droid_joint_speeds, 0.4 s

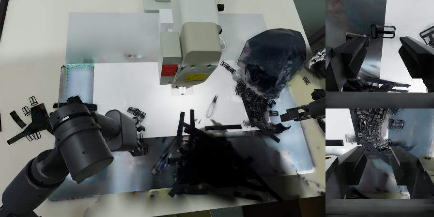R joints -47 55 79 -104 51 135 25, 406 -418 129, 3 1 -100, -2 -100 -1, 33. L joints -115 -105 139 -97 -22 108 -154, 388 62 30, 2 -31 -95, 100 5 0, 44. Camera 308 54 640, 28 -11 -95, -8 -99 9

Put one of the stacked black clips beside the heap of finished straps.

[0.00, 0.00, 0.00, 0.00, 0.00, 0.00, 0.00, 0.55, 0.02, 0.00, 0.01, 0.00, 0.02, -0.02, -0.02, 0.42]
